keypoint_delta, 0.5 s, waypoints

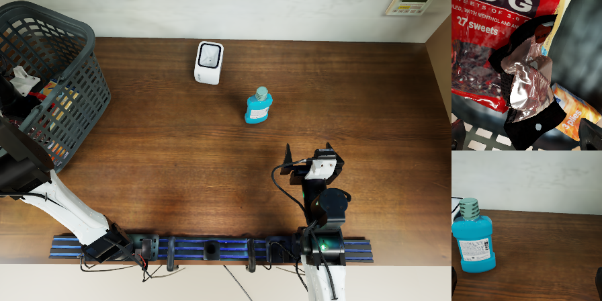R 221 660 269, 0 9 100, 100 -4 0, 96. L -544 694 367, -19 98 3, 97 19 -16, 80. Camera 843, 1 93 37, 100 -1 0

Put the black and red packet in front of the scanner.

R500500500500500500500500500 L495526500507500499497500499
